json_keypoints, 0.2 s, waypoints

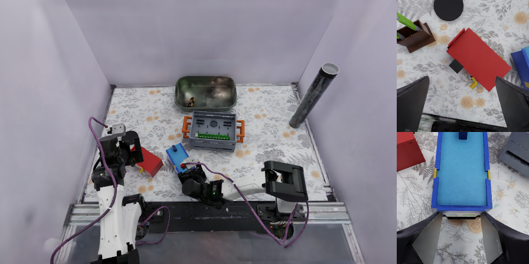R 159 94 73, 80 44 -40, 50 -87 5, 55. L 195 339 194, 75 13 -65, 17 -99 0, 93. Camera -196 38 975, 54 1 -84, 0 -100 -1
{"right": {"points": [62.9, 41.2, 120.9, 140.5, 126.5, 70.8, 177.9, 61.5, 74.3]}, "left": {"points": [104.8, 323.6, 271.7, 204.9, 283.8, 194.2, 185.4, 395.2, 194.3]}}

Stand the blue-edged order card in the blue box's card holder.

{"right": {"points": [62.9, 41.0, 120.6, 143.0, 122.1, 70.8, 175.4, 65.7, 73.8]}, "left": {"points": [104.7, 323.5, 271.9, 204.8, 283.3, 194.3, 185.3, 395.6, 194.6]}}
